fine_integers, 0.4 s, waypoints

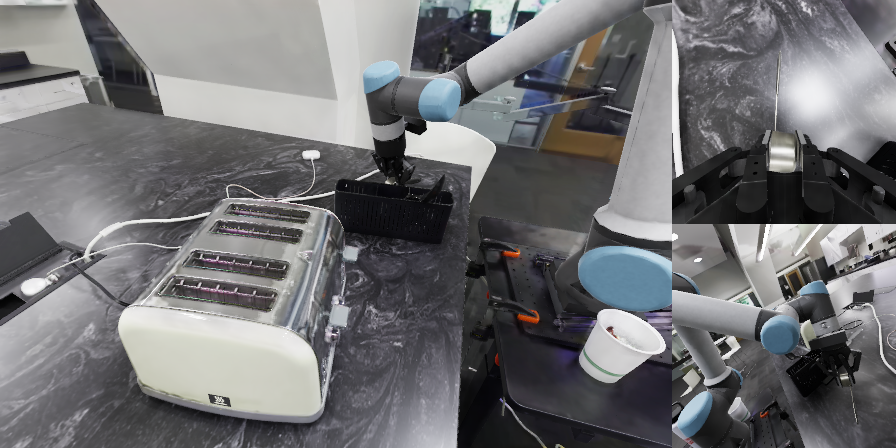R 461 -151 61, -20 -25 -95, -80 59 2, 24. Camera 396 632 462, 23 -79 -57, -95 -30 3
46073,-15149,6090,12823,-25318,1873,2413

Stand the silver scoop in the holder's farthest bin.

49231,-8425,16689,17865,-26139,-2578,7
